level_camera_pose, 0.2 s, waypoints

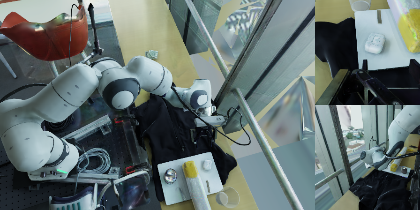R 238 1042 299, 8 66 -74, -99 -2 -12, 63. Camera 1133, 0 89 46, 100 0 0
R559761325508566426401498488063

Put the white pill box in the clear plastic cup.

R564766319505560420400500493063
